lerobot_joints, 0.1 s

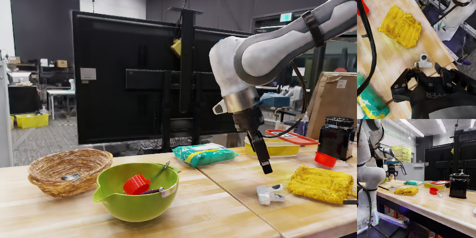R joints 27 -22 -6 -141 -12 97 -20, 316 65 92, -28 -29 -91, -70 71 -1, 56. Camera -31 618 318, 79 -58 -17, -59 -81 3
{"j1.pos": 26.6, "j2.pos": -22.1, "j3.pos": -6.3, "j4.pos": -141.0, "j5.pos": -12.1, "j6.pos": 97.2, "j7.pos": -19.5, "grip.pos": 62}

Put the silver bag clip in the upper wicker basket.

{"j1.pos": 27.0, "j2.pos": -20.9, "j3.pos": -7.2, "j4.pos": -139.9, "j5.pos": -11.4, "j6.pos": 96.9, "j7.pos": -19.8, "grip.pos": 62}
